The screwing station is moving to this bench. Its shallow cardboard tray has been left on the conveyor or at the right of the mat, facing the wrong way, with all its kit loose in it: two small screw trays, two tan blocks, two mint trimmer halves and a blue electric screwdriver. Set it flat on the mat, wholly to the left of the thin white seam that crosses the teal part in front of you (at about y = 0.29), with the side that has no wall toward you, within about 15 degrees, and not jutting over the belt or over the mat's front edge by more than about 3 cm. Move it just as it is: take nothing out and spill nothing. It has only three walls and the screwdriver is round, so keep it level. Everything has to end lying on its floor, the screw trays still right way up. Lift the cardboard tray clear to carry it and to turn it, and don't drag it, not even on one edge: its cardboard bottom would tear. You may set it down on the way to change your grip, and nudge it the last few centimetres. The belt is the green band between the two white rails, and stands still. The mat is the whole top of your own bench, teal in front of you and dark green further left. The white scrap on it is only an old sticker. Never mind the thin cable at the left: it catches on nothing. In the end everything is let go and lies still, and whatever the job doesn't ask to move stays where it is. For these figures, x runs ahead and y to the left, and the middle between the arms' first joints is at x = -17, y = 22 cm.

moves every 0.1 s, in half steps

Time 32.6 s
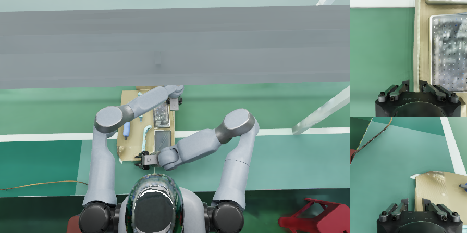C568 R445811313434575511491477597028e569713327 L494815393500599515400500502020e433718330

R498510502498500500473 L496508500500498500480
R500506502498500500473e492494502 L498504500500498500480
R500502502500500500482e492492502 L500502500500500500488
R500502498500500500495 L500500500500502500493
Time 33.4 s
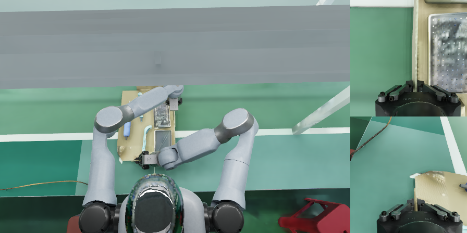C568 R445811313434575511492478597006e569712327 L494816393500599515400500501008e433717330

R500462498504500502495 L500456500
R498450502506500504495 L498440504506500504493
R498450502 L496440506506500504493
R496454502504500504495 L496446504506500504493
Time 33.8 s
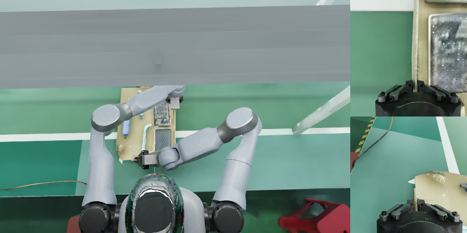C568 R445804313434574513492476597006e570708327 L495806392498599517400498501008e432713330

R496472502 L494466504
R496486502 L496484504
R498494502 L496494504
R498494502 L496494504
R496494502 L496494504
R496494502 L496494504
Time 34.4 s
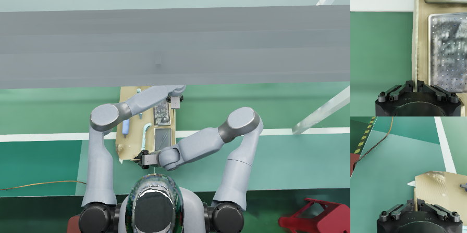C568 R445802313433573513492475596006e571707327 L495804393498598518400498501008e431711330

R498494502 L496494504
R498496502 L498496504
L498498502
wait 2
R502500494500496500495 L490498503500496500493
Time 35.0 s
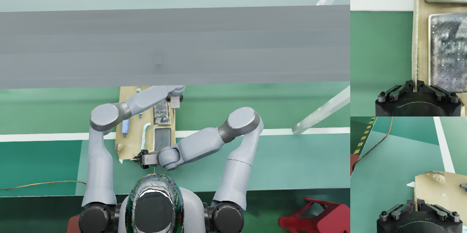C568 R445801313433573514492474596006e571707326 L494803393497598518400497501008e431711330

R505500486500492500495 L482498501500492500493
R511500479500488498495 L476498501500490498493
R515500475498488498495 L476498499498488498493
R515500475498488500495 L474498499498488500493
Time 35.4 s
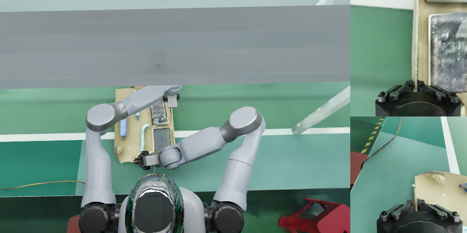C568 R446800309432573508484474595006e572704326 L489803393496598518400497493008e427711330

R515502477500488500495 L474498499500488500493
R515504479500486498495 L472496500500488500493
R515502479500486498495 L470496500500488500493e482484497
R517502481500488498495 L472496500500488500493e486482497
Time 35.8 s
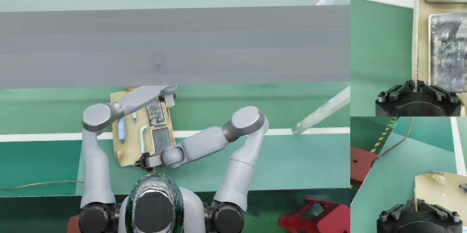C568 R449799306431573502476474593006e574701325 L484802393495598518401497484008e424709329

R517502481498488498495 L474496499500488500493
R513502483498490498495 L478500499500490500493
R511502487500490498495 L476500499500490500493
R513504487500488500495 L474500499500488500493
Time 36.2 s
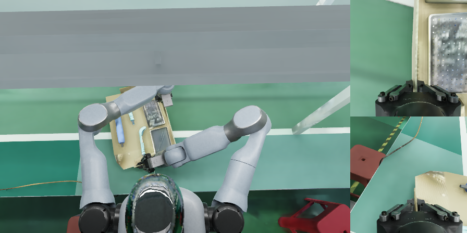C568 R451799303432573497468474591006e575698324 L479802392493598517403497476008e421708329

R513502485498488500495 L470500500500488500493
R515504487498490498495 L472500500500488498493e486482497
R513502487500488498495 L470500500500488500493e488480497
R514504491500490500495 L472498502500490500493
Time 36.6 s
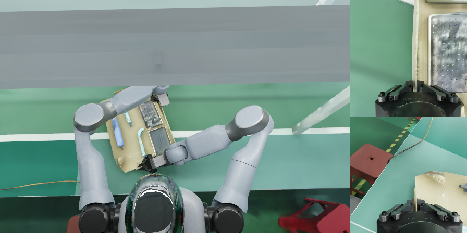C568 R453799300432573491461474588006e576696324 L473802392492598517405498468008e418706328

R514504491498490500495 L474500499500490500493
R514504491498490498495 L472502500500488500493
R514504491500488498495 L470500500500488500493
R514504491500488498495 L468500498498488500493e488484495
